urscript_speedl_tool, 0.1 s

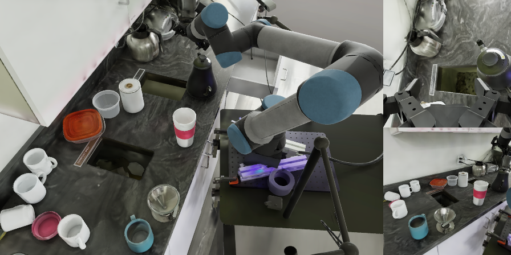R -17 699 1005, -32 73 60, 84 51 -18, 85. Camera 1018, 0 78 63, 100 0 0

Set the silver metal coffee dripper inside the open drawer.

speedl(in_tool([-0.099, -0.026, 0.003, 0.11, -0.13, -0.06]), a=5)
rq_move(0)
